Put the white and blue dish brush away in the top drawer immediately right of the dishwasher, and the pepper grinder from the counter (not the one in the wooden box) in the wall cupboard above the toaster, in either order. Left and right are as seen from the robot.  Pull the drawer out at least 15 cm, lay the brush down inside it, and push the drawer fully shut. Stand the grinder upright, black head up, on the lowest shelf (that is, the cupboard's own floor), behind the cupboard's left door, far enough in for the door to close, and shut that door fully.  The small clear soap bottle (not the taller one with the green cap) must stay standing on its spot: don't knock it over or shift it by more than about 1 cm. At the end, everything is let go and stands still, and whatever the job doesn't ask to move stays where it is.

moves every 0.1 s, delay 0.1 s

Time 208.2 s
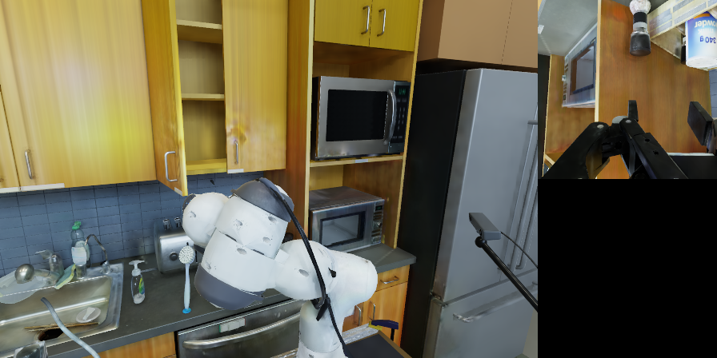C513 R484608524547546575416499554051e491552367

R500537531496500503500
R496533525496500503500
R496534527495500503505
R496534528495500503505
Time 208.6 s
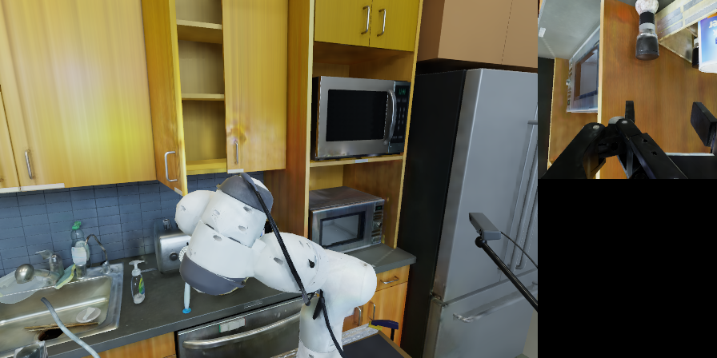C513 R490614533550547573418500557056e482552376

R497537531495500504500
R494532525496499504500
R494533527496499505505
R494533528496500505505
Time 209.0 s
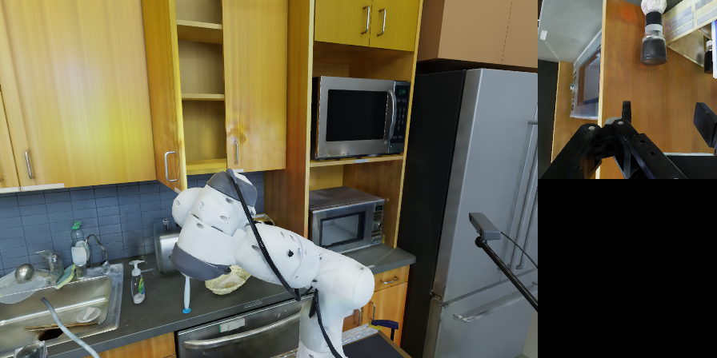C513 R496620542554547570420501561061e474553388

R495536531496500505500
R491531524496499505500
R492531527496499505505
R492530528496500506505
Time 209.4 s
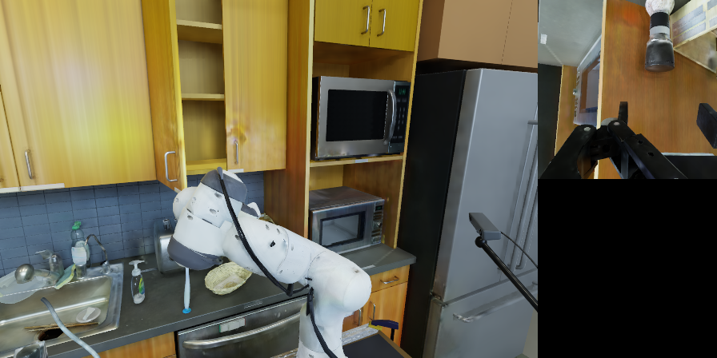C513 R502626551557548567423502564066e468554400

R493532531497500506500
R489527525497499506500
R490527528498499506505
R490527530498500506505
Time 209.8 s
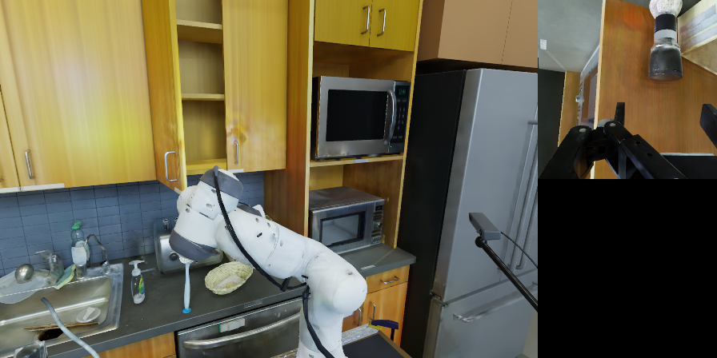C513 R508632560559550564426503567071e465556413

R491528532498500506505
R488524527499499506500
R487520526500499506505
R484516522500498505505
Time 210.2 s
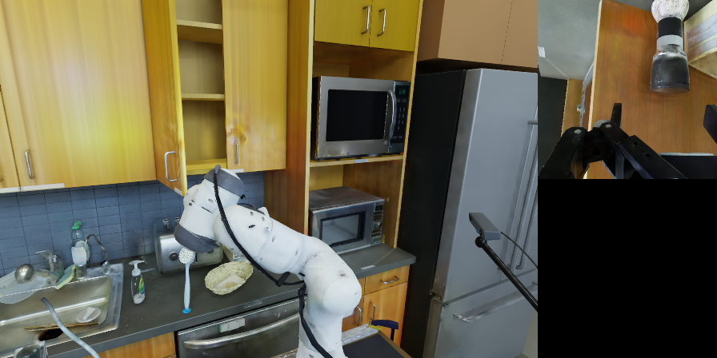C513 R513639568561552560429503570076e464558425

R482514520501498505500
R480513518501498504500
R480511516501498504500
R479509514502497504500
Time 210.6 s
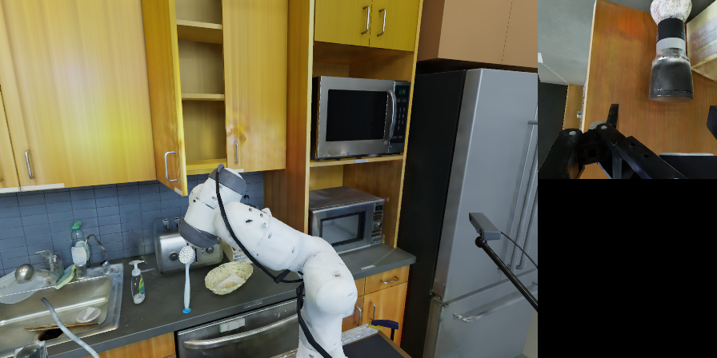C513 R516643573562554558430503572081e465559433

R479507512502497503500
R478506511502497503500
R478506511502497503500
R478506511503497503500
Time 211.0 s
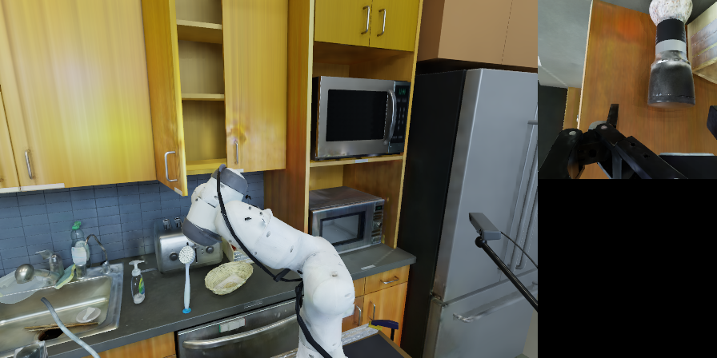C513 R517645576562554557431503572081e465560437

R478504510503497503500
R477503508503497503500
R475502506503497503500
R474501505503497503500
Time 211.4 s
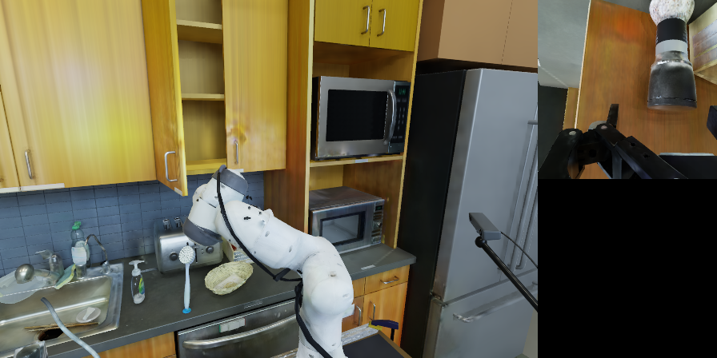C513 R519646577562554556431504573081e465561439

R474501504503497503500
R474501504503497504500
R478501503502497503500
R485500501502498502500
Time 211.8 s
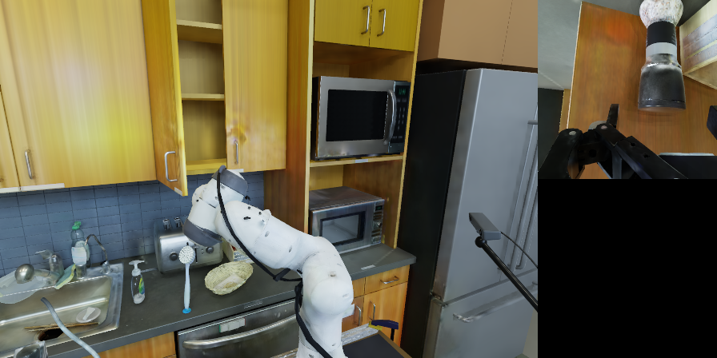C513 R515646578561555558430502572081e465561439

R493499499
R498498499
R501498499
R502498499
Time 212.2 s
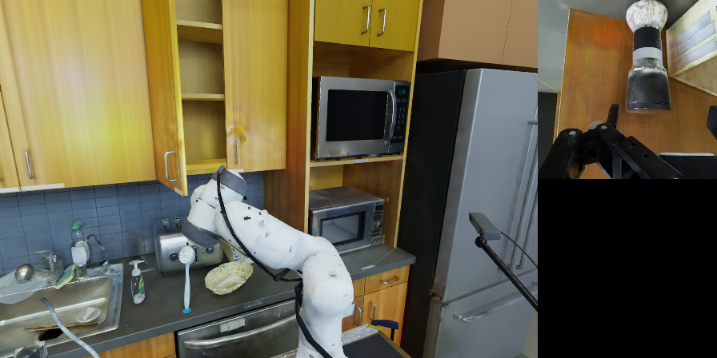C513 R511647579559555559430499571081e465561438

R503498499
R503498499
R503498499
R502499498
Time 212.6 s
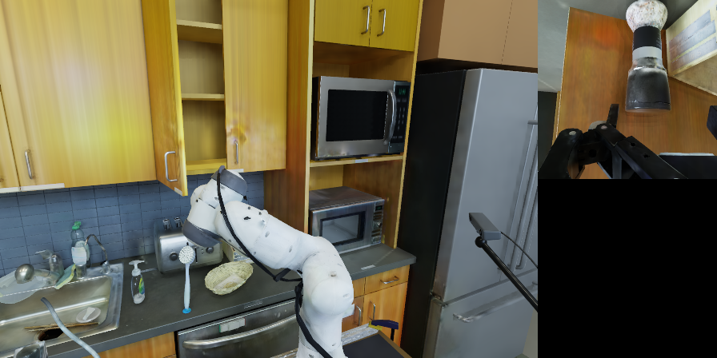C513 R512646579559554559429500571081e465561438

R502500498
R501500498
hold
hold
